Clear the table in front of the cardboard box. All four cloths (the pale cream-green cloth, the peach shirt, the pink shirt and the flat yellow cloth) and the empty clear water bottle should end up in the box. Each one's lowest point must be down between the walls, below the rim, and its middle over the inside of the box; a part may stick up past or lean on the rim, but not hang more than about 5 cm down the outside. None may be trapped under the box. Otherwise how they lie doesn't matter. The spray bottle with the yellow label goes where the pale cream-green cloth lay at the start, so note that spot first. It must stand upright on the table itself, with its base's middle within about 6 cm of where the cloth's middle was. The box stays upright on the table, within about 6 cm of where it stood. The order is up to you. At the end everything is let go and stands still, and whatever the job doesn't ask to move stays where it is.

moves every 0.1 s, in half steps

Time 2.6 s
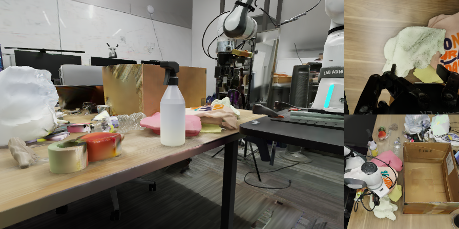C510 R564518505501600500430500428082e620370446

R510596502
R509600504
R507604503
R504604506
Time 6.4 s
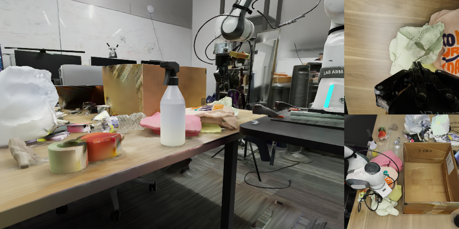C510 R561518507501600501431501427000e618371448

R498502506
R499502504
R499502504
hold
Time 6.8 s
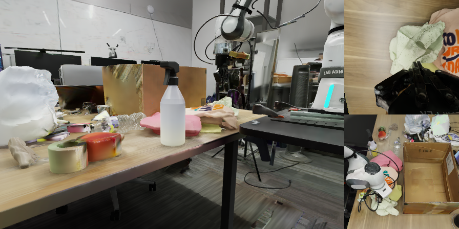C510 R561518508501600501431501428000e618371448

hold
hold
hold
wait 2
R502500494500510500540
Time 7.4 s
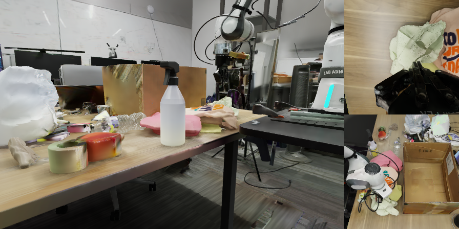C510 R561518508501600501431501428001e618371449

R502502490500520500540
R504502484500534500540
R502504477500546500540
R502506471497552501540
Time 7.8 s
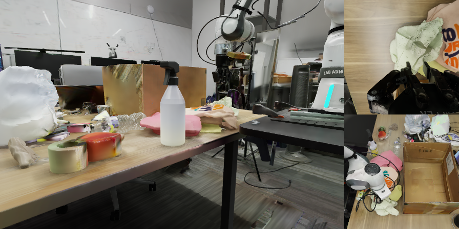C510 R561519508501600501421501439032e618371449

R504506467497556501540
R504506467499556502540
R503506469499558502537
R503534469499548502528
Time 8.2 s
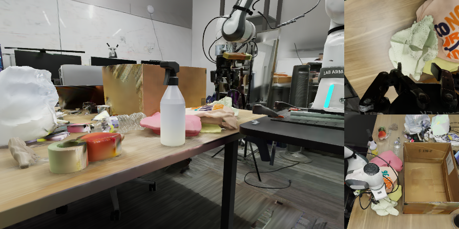C510 R562520505500600500408500462066e617371449

R504560467500538500520
R504556474500526500512
R501570479498516499500
R499578485500510500500
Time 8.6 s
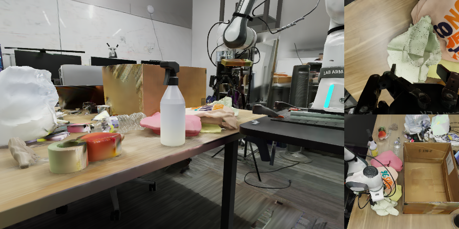C510 R563529503500600500404500472082e613374452

R498590489500508500500
R497574490501506498500
R494576493
R491576496
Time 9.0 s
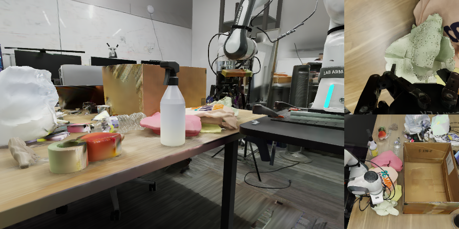C510 R563540502499600500404500473082e606381459

R491574496
R493570497
R494548498501504498460
R494528500501504498460
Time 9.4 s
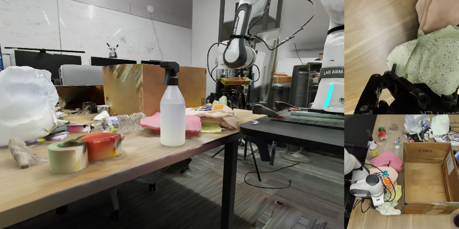C510 R563549502499600500404499474075e601386463

R493514497499504497460
R494512493499504497460
R499512491499504497460
R502510490499504497460
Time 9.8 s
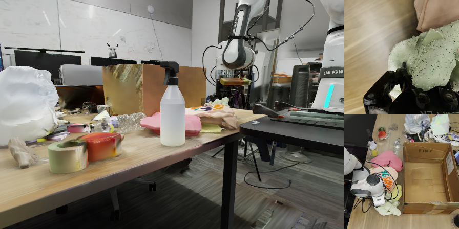C510 R562549503499600501403499474039e601387463

R502506490499502497460
R501500492499502497466
R501496492499502497475
R501490496500502500484
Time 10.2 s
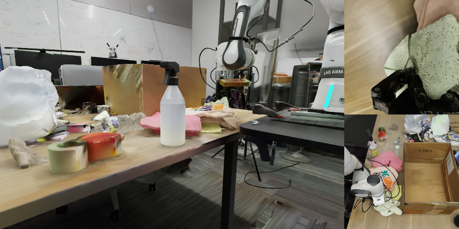C510 R562550502500600500403500475013e600388464

R499486497500502500487
R499484497500500500487
R499482497500500500487
R499478497
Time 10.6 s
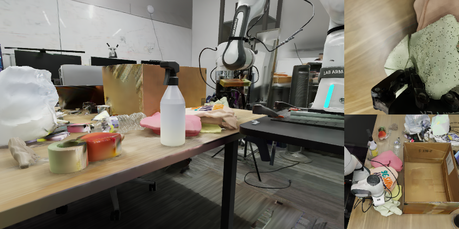C510 R562550502500600500403500475013e600388464

R499472497
R499466497
R499438497
R501412496
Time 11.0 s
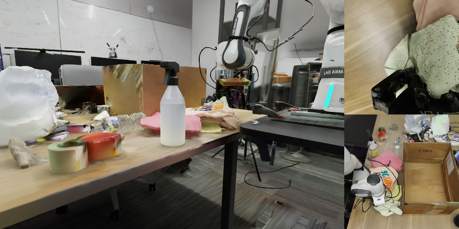C510 R562549503500600500403500475013e601386462

R503372493
R504340489
R503318480
R505354474
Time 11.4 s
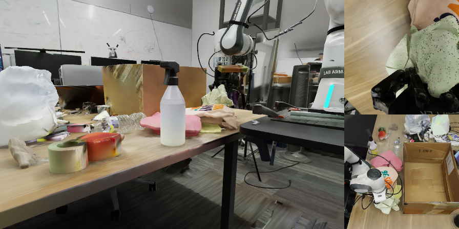C510 R560532505500600501403500475013e609377455

R504354465
R498356459
R488344457
R477332453
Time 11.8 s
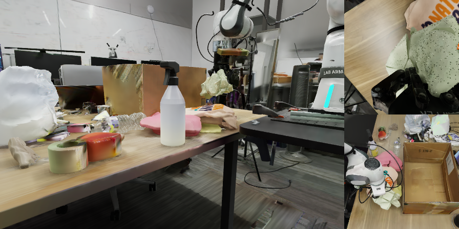C510 R558513503500600500403500474013e620369444

R469328452
R461328451
R457334450
R462356454
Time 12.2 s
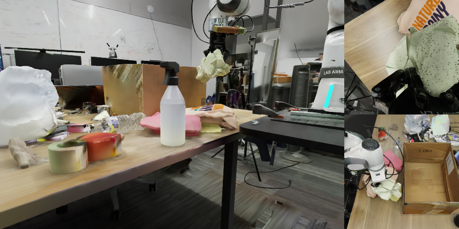C510 R550491498500600501403500474012e629365433

R467376458
R483418470
R495450479
R506472485
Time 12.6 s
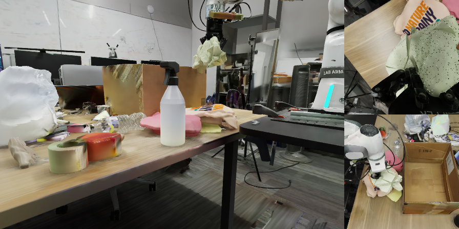C510 R546480495500600501404500474012e633364429

R507482486
R507482486
R507482486
R507482488
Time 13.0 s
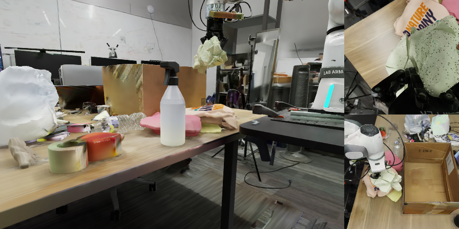C510 R547479495500600500403500474012e633364428

R504484491
R503490493
R503496497
R503502499
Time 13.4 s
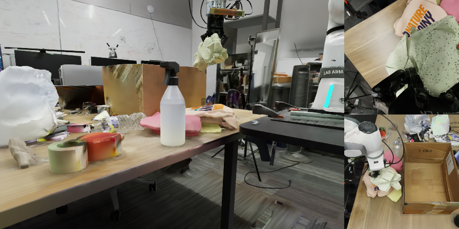C510 R547477494500600500403500475012e635364427

R503506499
R503506499
R502506501
R500504500
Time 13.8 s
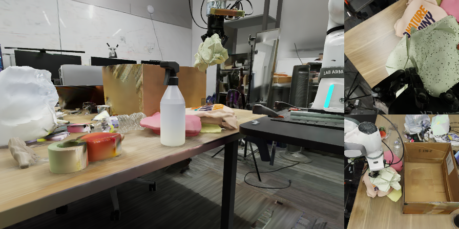C510 R547478493500600500403500475012e635364427

hold
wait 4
R482482519502496501490
R465464536502490501490
R448450553502484501490
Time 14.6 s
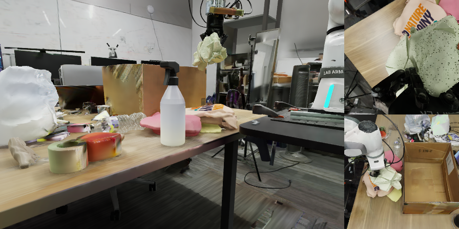C510 R546476494499600501403499474012e635364427

R438448564503478499490
R435452570501476498490
R450470560500480496490
R448482566498478493490
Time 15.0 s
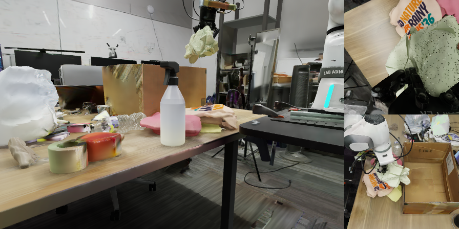C510 R537467502496600503406497465012e630364431

R443488573498478493490
R435490582498476493490
R447496572498480493490
R444502575500480494490
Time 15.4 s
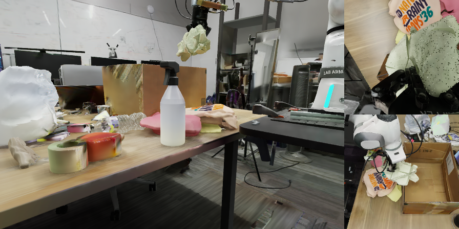C510 R528464510495600503410497457012e623367437

R441506578500478494490
R434508584500476494490
R447510572500480494490
R446512576500480494490
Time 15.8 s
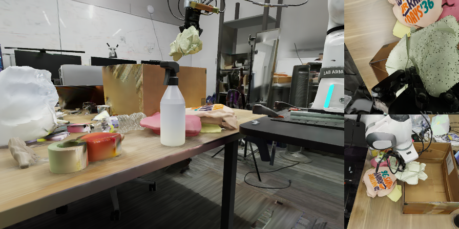C510 R520463518494600504414497450012e616370443

R441512578500480494490
R434510584500478494490
R445512573500480494490
R443520577500478494490
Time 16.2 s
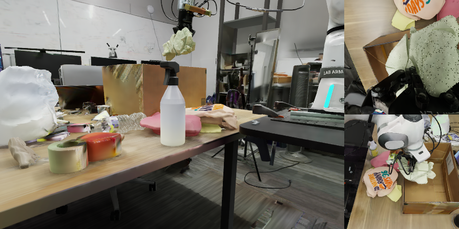C510 R511463527493600504418497443012e608375450

R441524578502476494490
R432528584502474494490
R445528571502480494490
R449546568500482494490
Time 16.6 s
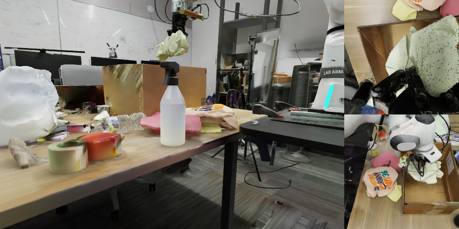C510 R503465535492600504424497436012e601383457

R450562565500482494490
R449576568500482494490
R459566557500484494490
R470578546501488492490
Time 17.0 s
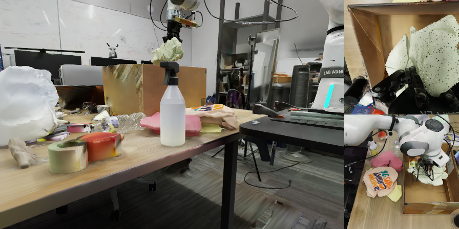C510 R496473542492600504427497431012e594391463

R478588537503492493490
R484600532503492493490
R487584529504494495490
R489590528504494495490
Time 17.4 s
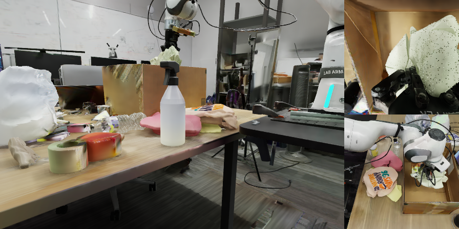C510 R494484543493600502428497431012e591398466

R492594527504494495490
R495604526506494496490
R497590525506494496490
R498594523506494496490
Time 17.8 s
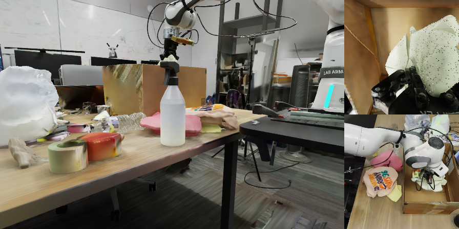C510 R493496544493600502428496431012e588402468

R500598522506494496490
R503608520506494496490
R504594518505494493490
R506598517505494493490
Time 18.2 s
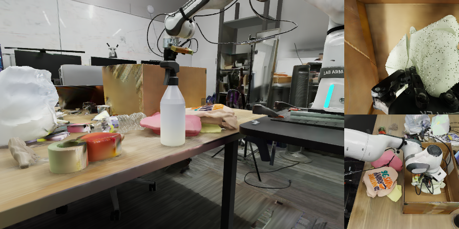C510 R492508545493600502428496431012e586408470

R504600518507492494490
R502606522506494496490
R502592522506494496490
R502596522506494496490
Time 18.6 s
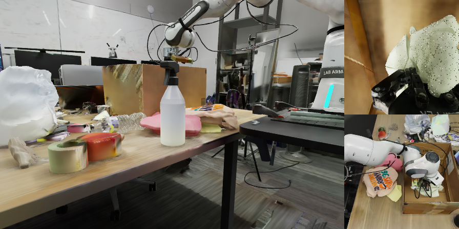C510 R492518545493600502428496431012e584412472

R500600522507494494490
R500598522507492494490
R501594520507492494490
R501570520506492496540
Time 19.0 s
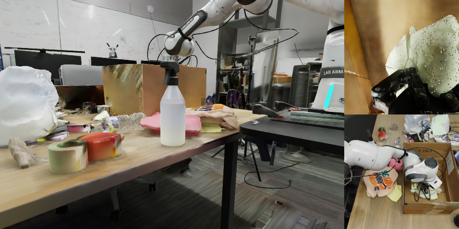C510 R492531545493600502428496431013e582419474

R501546520506492496540
R503524520506492496540
R504514518507492494540
R507510515507492494540
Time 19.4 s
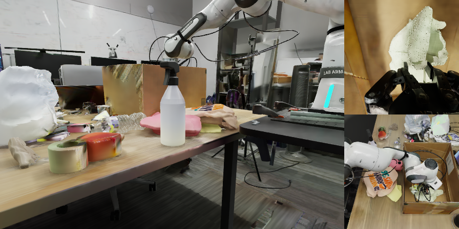C510 R491532546492600502428496431043e582422474

R510506512505492493540
R511486511505492493534
R514462509505492493526
R519424501504492491518
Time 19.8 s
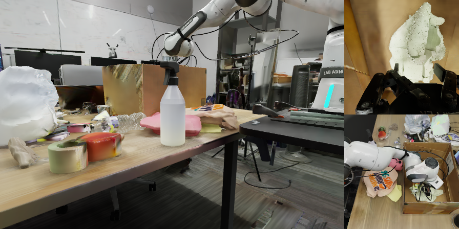C510 R489528548490599504428496431076e582420474

R525396490502492490510
R538382467500492487500
R551382444500492487500
R564394419499494487500
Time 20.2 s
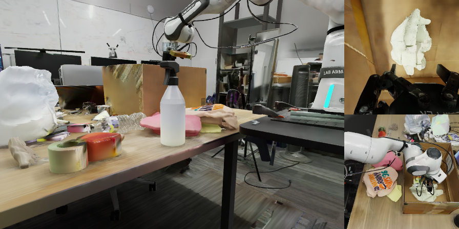C510 R490509546490599504428496430082e586409470

R576408400499494485500
R584418389497496484500
R589424382497496484500
R591424382497498484500
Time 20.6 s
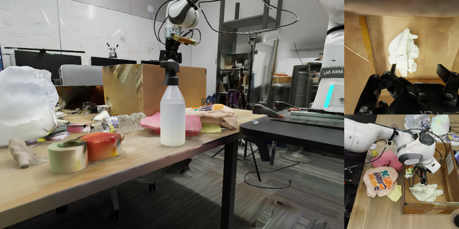C510 R495494532492600502429496429082e593392462

R593422383499498487500
R591422387499498487500
R591420389500498487500
R588420390500498487500
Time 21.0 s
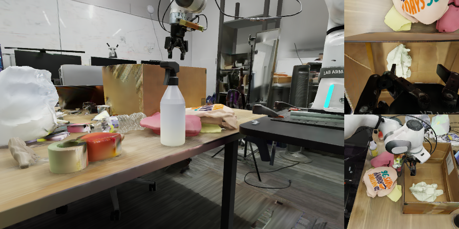C510 R504480516495600500430497429082e603379452

R586420391500498489500
R576432405500500489500
R569444419499500491500
R552470447499500491500
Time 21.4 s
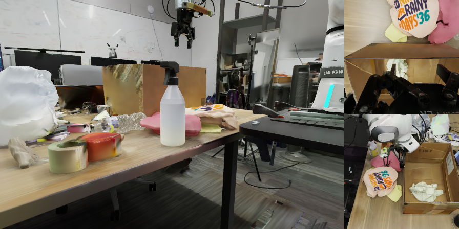C510 R511468503497600500430498429082e612371442

R538492472500500494500
R526506488
R519512494
R513512499
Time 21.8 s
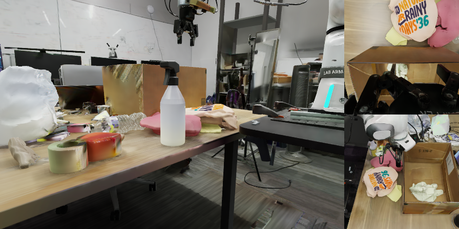C510 R514467500498600500430499429082e615369440

R511508500
R508506501
R507502503
R506500502
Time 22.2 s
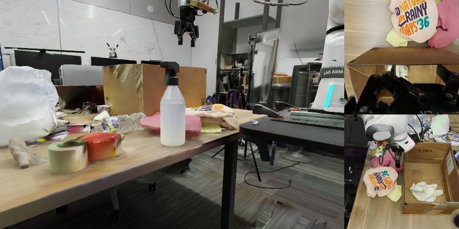C510 R515468500499600500430499429082e615369440

R504498501
hold
hold
hold
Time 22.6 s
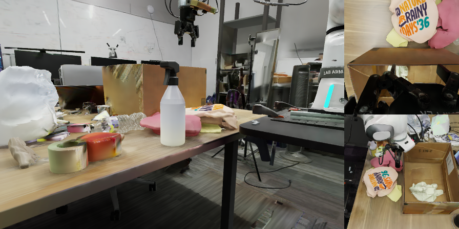C510 R515468500499600500430499429082e615369440

hold
hold
hold
hold
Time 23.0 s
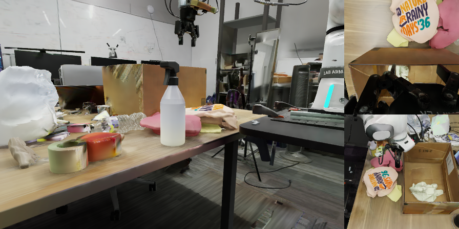C510 R515468500500600500430500429082e615369440

hold
R500514496e495502502
R501552481e491504501
R505604459e485506501
R510658433e476508502
R524696413e470512501
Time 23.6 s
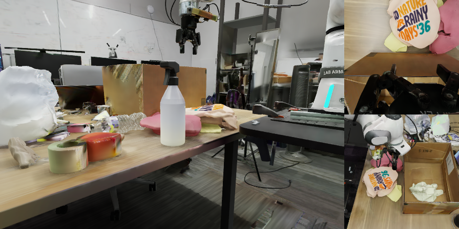C510 R517481493501600500430500429082e614370439

R543714397e463514501
R562704391e464514499
R573678395e469512497
R570636411e476510495
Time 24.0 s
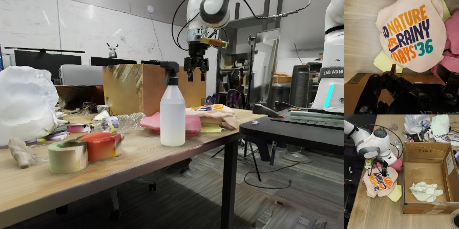C510 R527512476502600499430501428082e609371439

R552588441e484506496
R528544472e493502497
R506516496
R495502507
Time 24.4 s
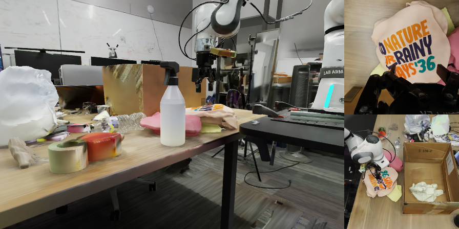C510 R533520469502600499430501428082e607372438

R490498509
R491498507
R492498505
R492500504
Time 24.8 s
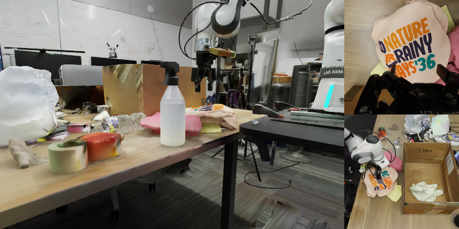C510 R532520470501600500430500429082e607372438

R497500503
hold
hold
hold
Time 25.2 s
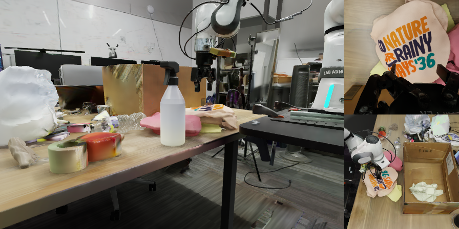C510 R532520470500600500430500429082e607372439

hold
R505528493
R507554486
R507580486
R504600489
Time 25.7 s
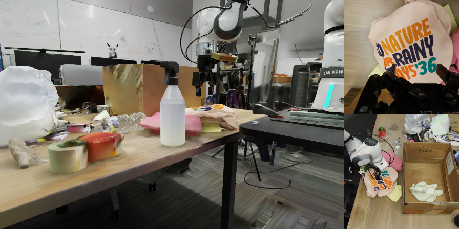C510 R533526468499600501430500429082e604374440

R500608494
R496606499
R492600504
R487586506
